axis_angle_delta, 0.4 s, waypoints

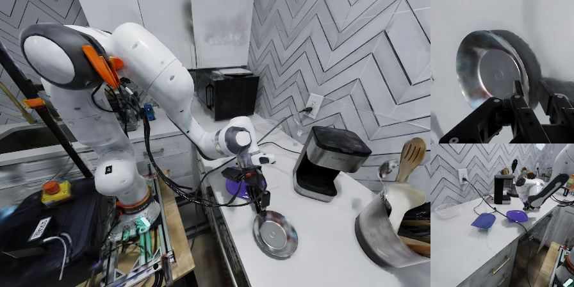R 414 -312 29, -8 -63 -77, 11 76 -64, 24. Camera 157 -478 515, 35 74 -57, 90 -44 -2

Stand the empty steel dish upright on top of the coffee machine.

position: 0.4 -0.3 -0.1; rotation: -0.90 0.34 -0.27 0.3; gripper: 2.4
